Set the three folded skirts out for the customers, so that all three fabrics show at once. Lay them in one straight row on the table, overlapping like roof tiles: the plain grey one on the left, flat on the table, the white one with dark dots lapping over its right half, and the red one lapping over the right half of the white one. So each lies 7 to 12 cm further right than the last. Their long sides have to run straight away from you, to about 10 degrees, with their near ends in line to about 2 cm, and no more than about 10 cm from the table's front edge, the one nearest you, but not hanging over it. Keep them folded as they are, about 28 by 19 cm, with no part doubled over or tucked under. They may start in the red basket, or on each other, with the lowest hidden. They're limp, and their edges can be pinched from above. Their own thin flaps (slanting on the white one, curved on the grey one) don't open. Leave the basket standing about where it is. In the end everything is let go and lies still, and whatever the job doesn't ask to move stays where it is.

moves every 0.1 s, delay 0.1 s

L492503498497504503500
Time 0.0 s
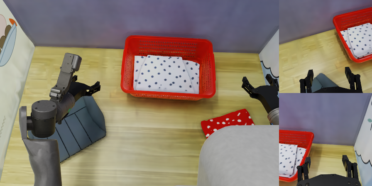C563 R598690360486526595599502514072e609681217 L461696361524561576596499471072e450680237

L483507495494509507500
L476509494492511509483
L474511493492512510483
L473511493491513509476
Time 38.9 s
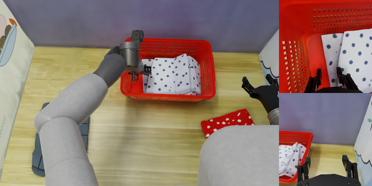C563 R598690360486526595599502514072e609681217 L508736391518593532598483493037e460645305

L499495504
L500495504
L500496503
L500496504
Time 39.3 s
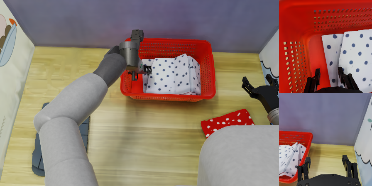C563 R598690360486526595599502514072e609681217 L507735391518593533598483493041e459645305

L500497503
L500498502
hold
hold
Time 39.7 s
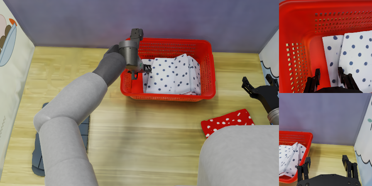C563 R598690360486526595599502514072e609681217 L507735392518593533598483493041e460645306

L503503499
L505508497
L504507497
L502508497
L501509498
L501510497
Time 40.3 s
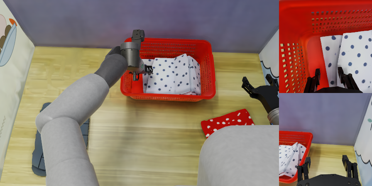C563 R598690360486526595599502514072e609681217 L508736392519592534598483493041e460646306

L500510497
L500510498
L500509498
L500507498
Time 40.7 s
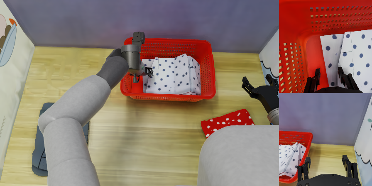C563 R598690360486526595599502514072e609681217 L509739392519592534598483493041e462647305

L499507498
L499506498499500500460
L499505497499500500460
L496505497499499501471
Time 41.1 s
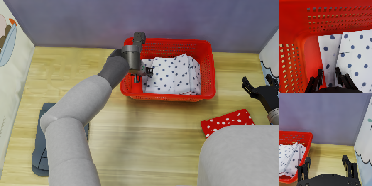C563 R598690360486526595599502514072e609681217 L510740392520592534598482493020e463647306

L498505496499500501490
L498505496499500501491
L499504497499500501491
L499503497499500500491
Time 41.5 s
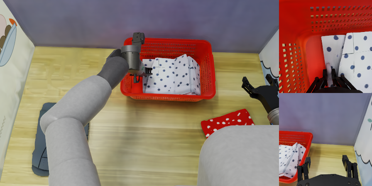C563 R598690360486526595599502514072e609681217 L509740392519592534598482493010e462647306

L499503497
L499503497
L499503497
L499503497
L499503497
L499503497
L499503497
L499503497
L499503497
L499503497
L499503497
L499503497
L499503497
L500494497
L500485497500499500492
L502472500
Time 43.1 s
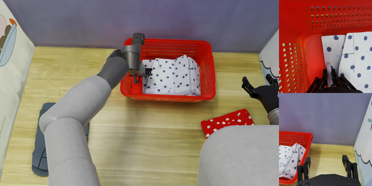C563 R598690360486526595599502514072e609681217 L509739391518593533598483494009e461647305

L504462504
L507452505501499498492
L508447505
L509443506502500497492
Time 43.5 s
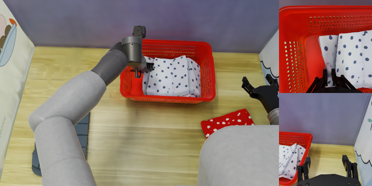C563 R598690360486526595599502514072e609681217 L510726389518593532598482495009e457643305

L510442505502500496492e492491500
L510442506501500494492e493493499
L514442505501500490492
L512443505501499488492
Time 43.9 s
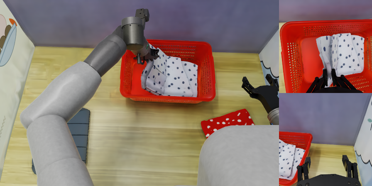C563 R598690360486526595599502514072e609681217 L515706390525592531597476495009e453639305

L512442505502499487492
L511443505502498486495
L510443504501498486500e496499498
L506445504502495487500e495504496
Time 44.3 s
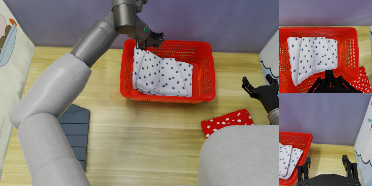C563 R598690360486526595599502514072e609681217 L520685390540586531591459496000e450635305

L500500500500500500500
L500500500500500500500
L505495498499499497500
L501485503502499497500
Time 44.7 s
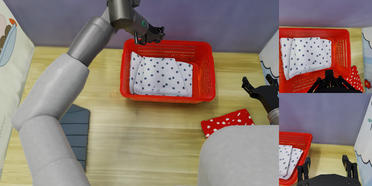C563 R598690360486526595599502514072e609681217 L521679390545584532589454498000e450637304

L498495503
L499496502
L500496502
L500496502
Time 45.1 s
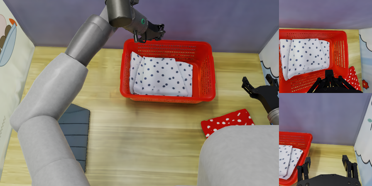C563 R598690360486526595599502514072e609681217 L521678390545583532588453498000e449637304

L500497502
L500497501
L500498501
hold
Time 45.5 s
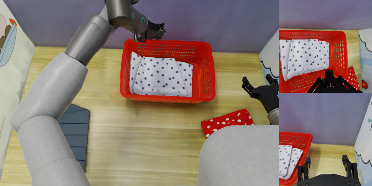C563 R598690360486526595599502514072e609681217 L521677390546583533588452498000e449637304

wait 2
L498515500500500505500
L496530499500500510500
L498533496499501509500
L498534496499501509500
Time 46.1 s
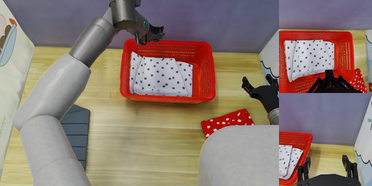C563 R598690360486526595599502514072e609681217 L520681391540585534591458498000e450637304

L497537498500501511500
L499541496499502511500e514515501
L498541495499502511500e514515501
L498541495499501511500
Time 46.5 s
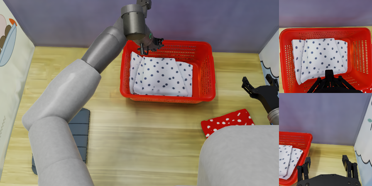C563 R598690360486526595599502514072e609681217 L517696391526590534596474496000e455641305

L497540496499501511500
L498540496499501511500
L497541496500501511500
L498540495500502511500
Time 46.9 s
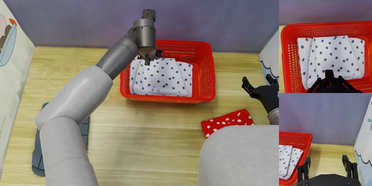C563 R598690360486526595599502514072e609681217 L515711391512593535599489495000e460645306

L498540495499501510500
L499538496499501508500
L499531496499501506500
L499526496499500504500
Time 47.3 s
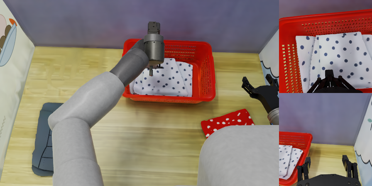C563 R598690360486526595599502514072e609681217 L514725390500594535600502494000e466649306

L500522498
L500520497
L499512497
L500510497
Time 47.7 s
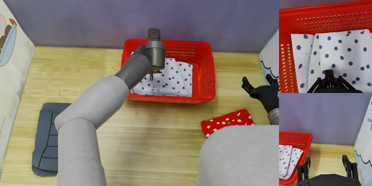C563 R598690360486526595599502514072e609681217 L514732390498594535600504494000e469650306

L501511498
L501512498
L501509498
L501508498
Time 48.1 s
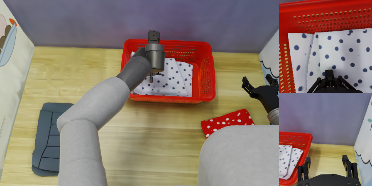C563 R598690360486526595599502514072e609681217 L514735390498594535600504494000e471651306

L501509497
L501509497
L501508497
L501506498
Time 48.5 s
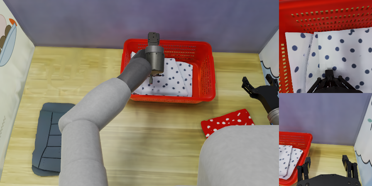C563 R598690360486526595599502514072e609681217 L513738390498594535600504494000e471652306

L501505498
L501504498
L501503498
L501503498
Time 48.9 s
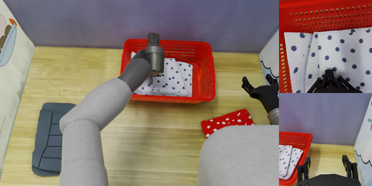C563 R598690360486526595599502514072e609681217 L514738390498594535600504494000e472652306

L501503498
L501502498
L501502498
L501501498
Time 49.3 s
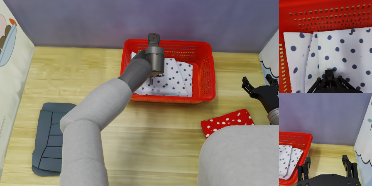C563 R598690360486526595599502514072e609681217 L514739390498594535600504494000e472652306

hold
hold
hold
hold
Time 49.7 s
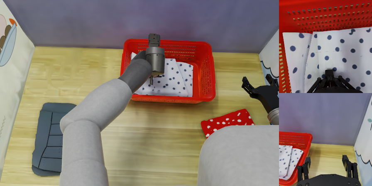C563 R598690360486526595599502514072e609681217 L514739390498594535600504494000e472652306

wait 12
L505500501500500498500
L511500501500500494500
L517500501500500491500
L519500501500500490500
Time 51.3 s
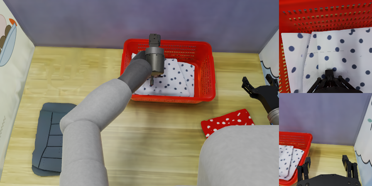C563 R598690360486526595599502514072e609681217 L516739390502594535600500494000e472652306

L519499502499500490500
L517499502499500489500
L517498502500500490500
L515498502500500492500
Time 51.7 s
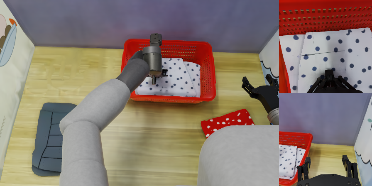C563 R598690360486526595599502514072e609681217 L523739390516593533599486493000e472652305

L512498502500500494500
L511498502500500495500
L511498501500500495500
L511498501500500495500
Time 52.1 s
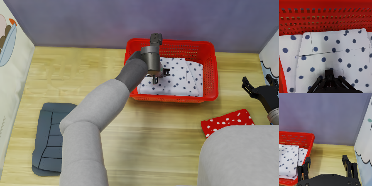C563 R598690360486526595599502514072e609681217 L527739390522592533597479494000e472653305

L510498501500500496500
L509498501500500496500
L510498501500500496500
L507499501
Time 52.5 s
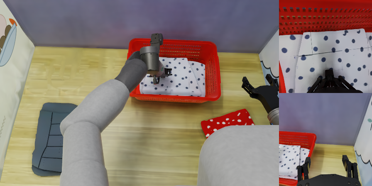C563 R598690360486526595599502514072e609681217 L529739390527591533596474494000e472653305

L505499501
L504498501
L504498501
L504498501
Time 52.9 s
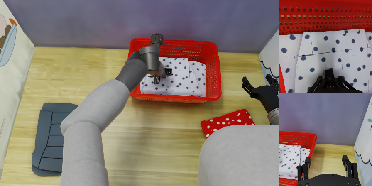C563 R598690360486526595599502514072e609681217 L530739390527591533596473494000e472653305

L503499501
L502499501
hold
hold
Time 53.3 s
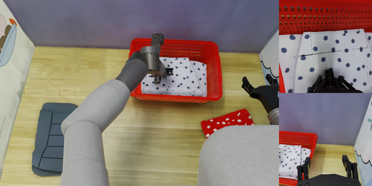C563 R598690360486526595599502514072e609681217 L531739390528590533596472494000e473653305

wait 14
L499497501
L498493502500500502500
L493487503500500504500
L490483504501500506500
L478484505501500509500
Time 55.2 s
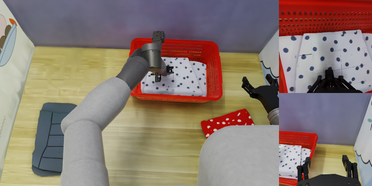C563 R598690360486526595599502514072e609681217 L530736391526591532597475494000e473652306

L469487504501500512500
L462493504501500514500
L462499503500500514500
L473501502500500510500
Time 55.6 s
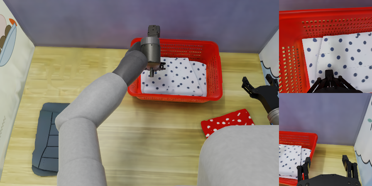C563 R598690360486526595599502514072e609681217 L518731393510593534599492493000e470649307

L478502501500500507500
L478504500500500506500
L478505500500500505500
L482505499500500503500
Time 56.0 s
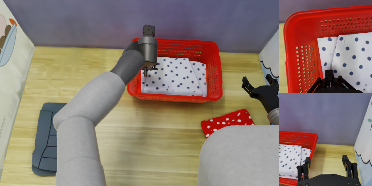C563 R598690360486526595599502514072e609681217 L509732394501594535600502493000e469649307

L484506499e495505496
L485507498500500502500
L487509497
L489509498
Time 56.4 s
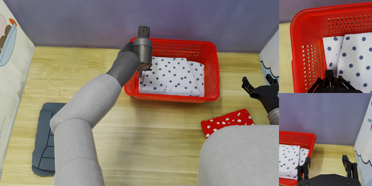C563 R598690360486526595599502514072e609681217 L504734394499594535600504493000e467650306

L492510499
L494512498
L497510498
L499509497
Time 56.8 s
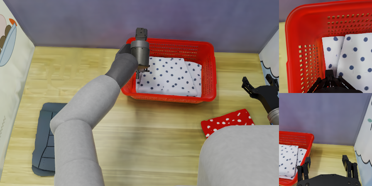C563 R598690360486526595599502514072e609681217 L503737394499594535600504493000e467650306

L500508498
L500509498
L500508498
L499507498
